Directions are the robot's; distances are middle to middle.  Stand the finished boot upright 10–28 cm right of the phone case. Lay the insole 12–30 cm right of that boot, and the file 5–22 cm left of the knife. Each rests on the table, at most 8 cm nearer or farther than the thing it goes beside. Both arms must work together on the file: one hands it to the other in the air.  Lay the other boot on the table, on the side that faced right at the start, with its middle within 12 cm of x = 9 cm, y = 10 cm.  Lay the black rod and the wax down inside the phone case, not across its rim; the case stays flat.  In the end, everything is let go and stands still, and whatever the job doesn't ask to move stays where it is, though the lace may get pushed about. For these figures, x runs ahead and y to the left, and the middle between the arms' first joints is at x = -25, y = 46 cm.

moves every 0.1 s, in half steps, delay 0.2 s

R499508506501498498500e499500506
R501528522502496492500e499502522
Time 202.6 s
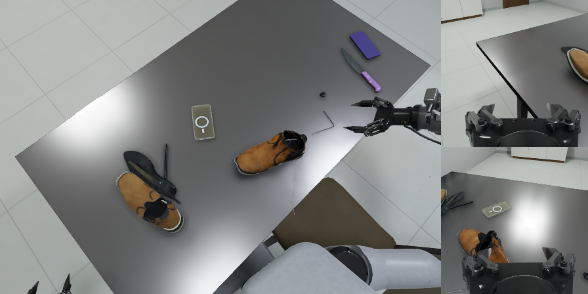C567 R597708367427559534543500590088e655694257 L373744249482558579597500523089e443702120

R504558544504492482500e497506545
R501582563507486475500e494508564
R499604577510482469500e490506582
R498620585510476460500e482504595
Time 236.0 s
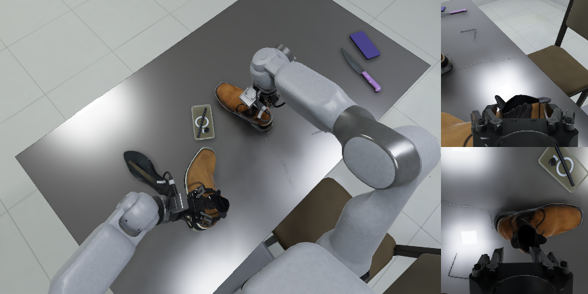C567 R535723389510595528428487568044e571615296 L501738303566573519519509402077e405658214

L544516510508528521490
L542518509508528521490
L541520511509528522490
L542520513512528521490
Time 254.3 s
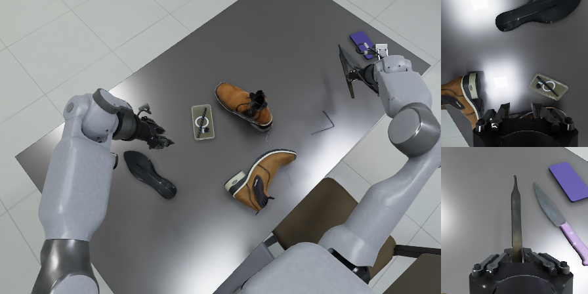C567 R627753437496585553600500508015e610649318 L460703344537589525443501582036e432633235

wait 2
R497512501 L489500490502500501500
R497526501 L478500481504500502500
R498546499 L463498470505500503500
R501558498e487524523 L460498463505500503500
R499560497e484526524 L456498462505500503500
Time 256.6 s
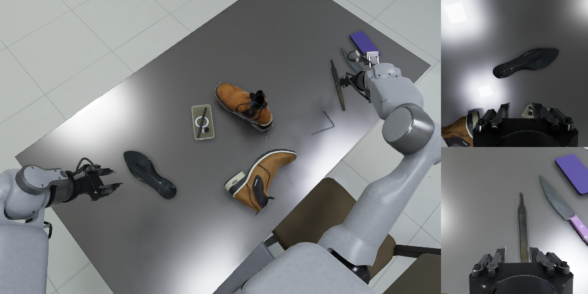C567 R620757434496584553600499508042e607647318 L424703312528588538445483581036e420632196

R477470483497500501509 L483500485502498501500
R472460476497502501508 L477500478504500502500
R459440479500500500505 L470498475
R477468483 L483498485e505496485
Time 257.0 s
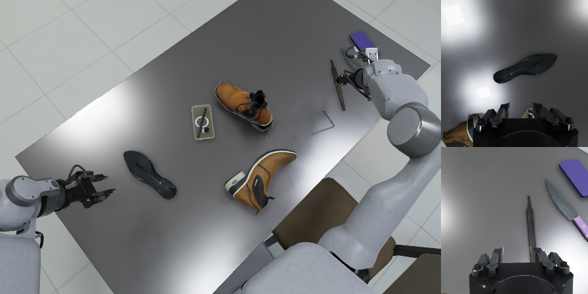C567 R615748430496585553600500508050e605639313 L419703308527588540445480581036e420633191

R479470484498498499509 L483498485504498502500e508494484
R472460476498500499509 L474498479505498504500
R459440479503500499506 L470500475
R476468484 L483500485
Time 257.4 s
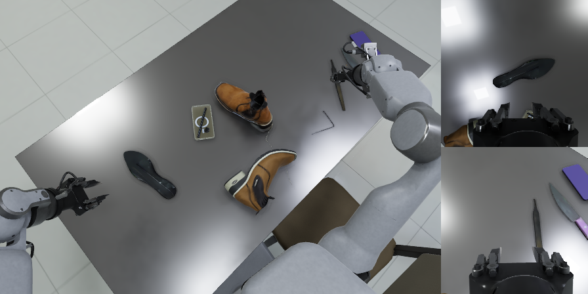C567 R609739427496585553600500508058e602632308 L415703304526587541445478581036e420634187

R480472482498500499509 L481498484504500502500
R472460476497500501509 L474496479
R465444481500498500506 L473498476504498500500
R478468485 L482498487
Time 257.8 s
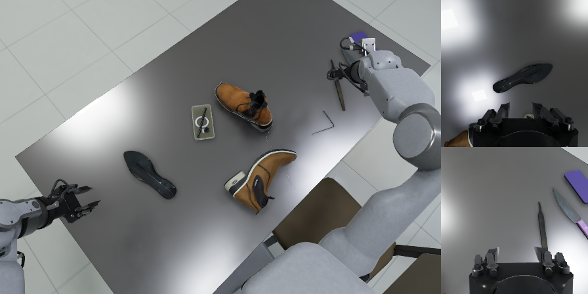C567 R603730423496585553600500508066e599626302 L411703300525587542446476581036e419635182

R467454480500500500509 L471474477e511492485
R450430470498500499509 L458448463e517486482
R462444482501498498506 L462456478
R487486494 L484482497
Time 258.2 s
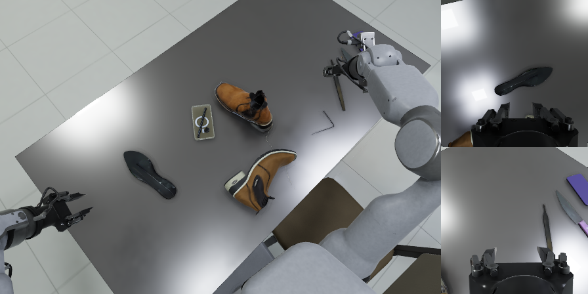C567 R596719419496585553600500508075e596621297 L405699294526587543446476581036e419635179

R501510494
R503506499
R503504499
R503504499
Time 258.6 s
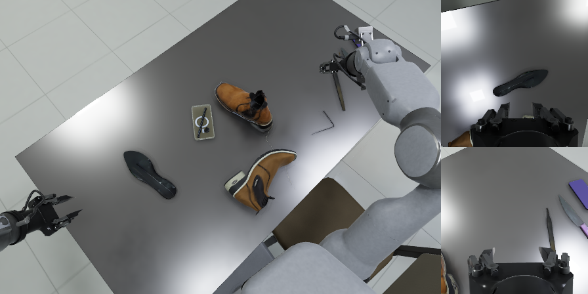C567 R594717418496585553600500509076e593618294 L403696294525586544445475580036e420635178

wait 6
R488500501e497500501
R456502504501494498500e489498504
R405504509504484497500e476496509
R360506507504476495500e462494511
R322512498503470493500e453496515
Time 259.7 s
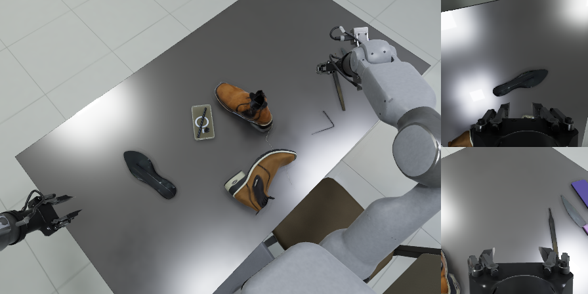C567 R586718419495584554599498513076e591618295 L403697294525586544445475580036e420635178

R288522482503466493500e445498518
R262534461503460493500e437500521
R246548434502456492500e432502523
R237560405501454494500e429508524
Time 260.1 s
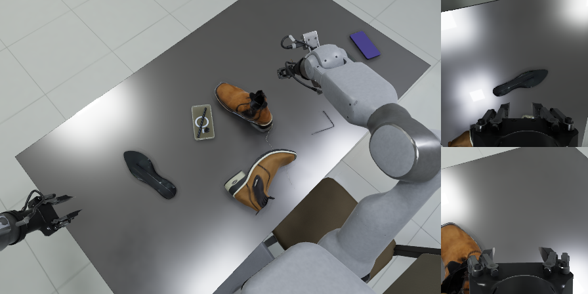C567 R545721417486583555593492536076e580618299 L403697294525586544445475580036e420635178

R237568374499452497500e426512525
R252572346497454496500e425514522
R272574322495454497500e425518522
R294570304493454501500e429520520
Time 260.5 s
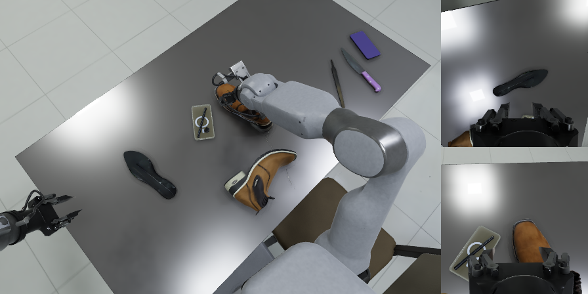C567 R493734394472583549576488563076e566620304 L403697294525586544445475580036e420635178

R329564300493460501500e436522519
R358556303493464501500e441524517
R388546319492468503500e448522513
R418534346492474503500e458518509
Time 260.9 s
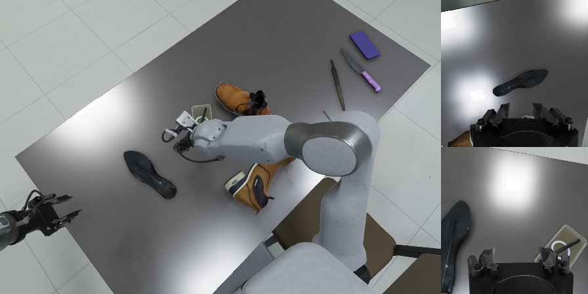C567 R455747355459584536555492583076e553624307 L403697294525586544445475580036e420635178

R446522384493480501500e471514506
R470512428496488500500e483508503
R488504470e491504500
R496500489
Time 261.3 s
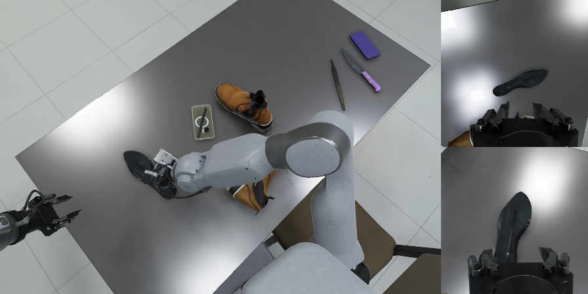C567 R443751332454585526543496590076e547627309 L403697294525586544445475580036e420635178

R498500495
R498500495
R498500495
R498500495
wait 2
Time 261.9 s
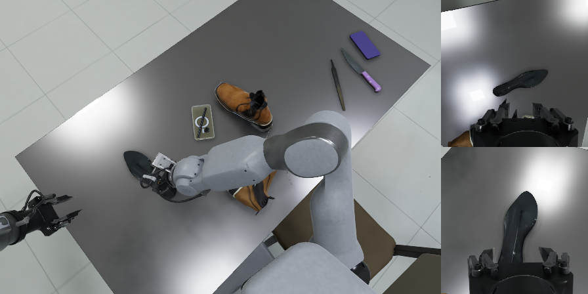C567 R443752330454585525542496591076e546628309 L403697294525586544445475580036e420635178

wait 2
R494512504
R488524507
R481538511e490550549
R478546514e492564560
